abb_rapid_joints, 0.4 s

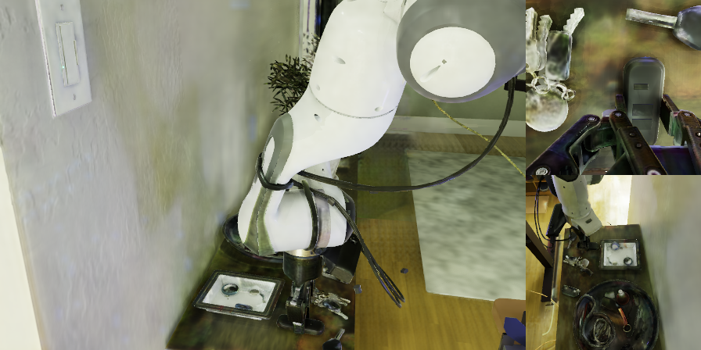R joints 3 55 -29 -113 59 153 -62, 473 -283 15, 0 -1 -100, 14 99 -1, 36. Camera 405 508 622, 17 -92 -36, -98 -18 0
MoveAbsJ [3.2,55.0,-28.7,-113.3,58.5,152.9,-62.1], vmax, fine, tool0;
g_MoveTo 35.6;

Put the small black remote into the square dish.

MoveAbsJ [3.4,54.9,-29.0,-113.4,58.2,152.2,-61.8], vmax, fine, tool0;
g_MoveTo 0.0;
